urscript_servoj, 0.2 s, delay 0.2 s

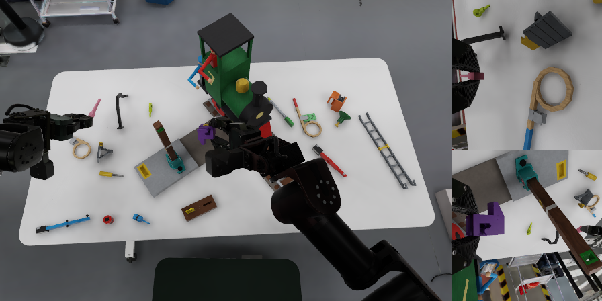R joints -20 -21 38 -113 45 24 52, 512 32 157, 56 57 -60, 72 3 70, 28. L joints -40 55 -36 -76 -126 -46 9, 600 421 74, 62 -15 -77, 24 97 0, 11. Camera 161 -12 856, 39 1 -92, 0 -100 -1
servoj([-0.3481, -0.3740, 0.6602, -1.9742, 0.7831, 0.4189, 0.9090]) # right
rq_move(180) # right
servoj([-0.6991, 0.9641, -0.6354, -1.3279, -2.1915, -0.8105, 0.1633]) # left
rq_move(227) # left

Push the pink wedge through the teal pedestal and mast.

servoj([-0.4665, -0.3259, 0.8158, -2.0204, 1.0417, 0.5761, 1.0751]) # right
rq_move(255) # right
servoj([-0.5222, 1.1230, -0.6228, -1.5801, -2.1367, -0.7116, 0.2042]) # left
rq_move(255) # left
